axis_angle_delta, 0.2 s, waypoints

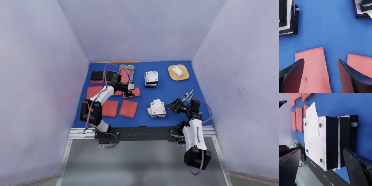R 173 -198 119, 60 70 -39, 1 -50 -87, 71. L 318 78 140, 6 -88 -47, -98 4 -20, 58. Camera -140 45 955, 47 -1 -88, -4 -100 0

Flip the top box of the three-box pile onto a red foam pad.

right position: 0.4 0.1 -1.4; rotation: -0.15 -0.19 -0.97 1.5; gripper: 7.2
left position: -2.9 -2.5 -0.9; rotation: -0.47 0.88 0.02 6.9; gripper: 5.1
